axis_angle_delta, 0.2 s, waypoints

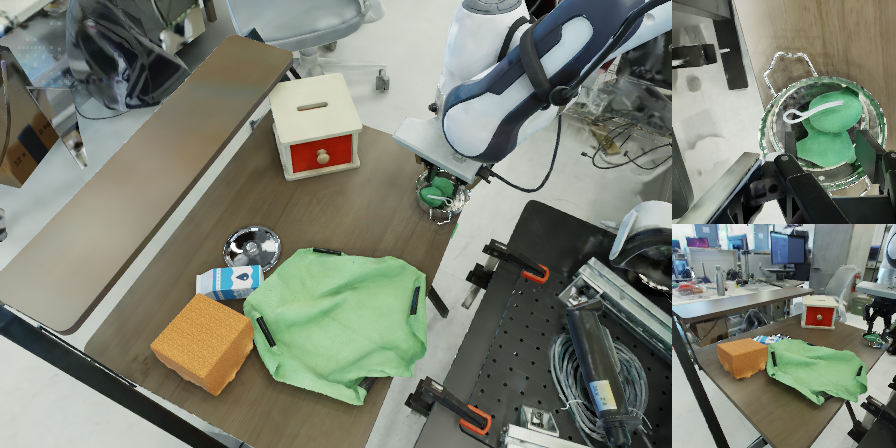R 485 -187 48, -3 1 -100, 100 -9 -3, 49. Camera 359 363 730, 30 -46 -84, -84 -54 0

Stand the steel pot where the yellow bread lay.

position: 0.6 -0.3 -1.2; rotation: -0.47 -0.86 0.18 1.6; gripper: 4.8
